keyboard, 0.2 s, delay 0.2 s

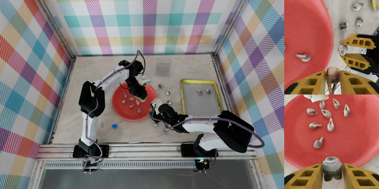R 41 870 390, -56 59 58, 76 9 64, 23. L -14 810 443, 43 84 -33, 65 -55 -52, 17. Camera 946, -2 86 50, 100 2 0

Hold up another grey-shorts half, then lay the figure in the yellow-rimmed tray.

R> r1 s1 x23 L> d2 f4 s2 x17
